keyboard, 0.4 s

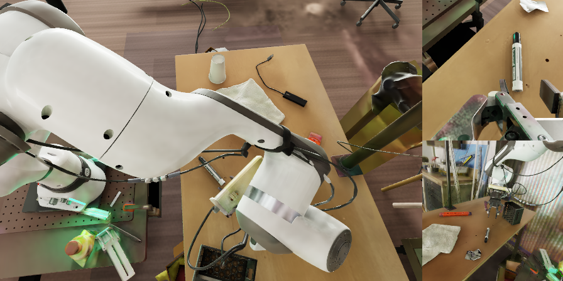R 44 632 190, -43 74 52, 72 -7 69, 43. Camera 724, 0 88 47, 100 0 0

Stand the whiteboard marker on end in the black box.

> f5 w4 e1 j1
